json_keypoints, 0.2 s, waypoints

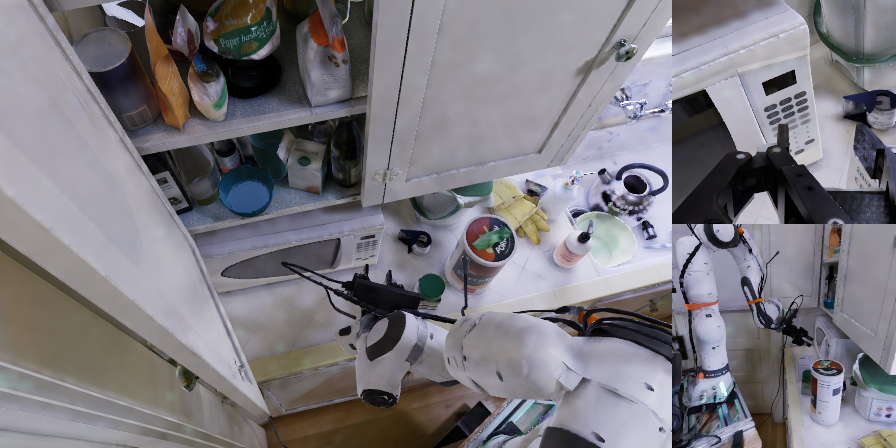R 492 -45 221, 65 -61 -46, -75 -63 -22, 48. Camera 223 304 1314, 35 -29 -89, -64 -77 0
{"arm": {"points": [414.7, 27.9, 276.0, 518.0, -23.5, 228.4, 466.9, -66.6, 213.4]}}

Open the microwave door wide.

{"arm": {"points": [426.9, 41.8, 265.8, 540.4, 7.1, 223.9, 493.8, -52.7, 216.4]}}
